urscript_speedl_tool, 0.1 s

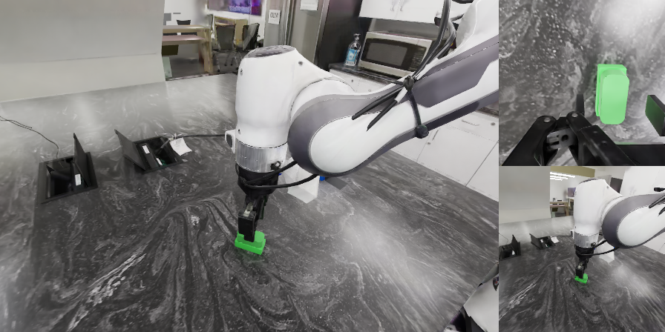R 27 401 347, 0 100 -2, -32 -2 -95, 63. Camera 464, 2 57 82, 100 -4 0

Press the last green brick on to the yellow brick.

speedl(in_tool([0.000, 0.000, 0.000, 0.00, 0.00, 0.03]), a=5)
rq_move(72)
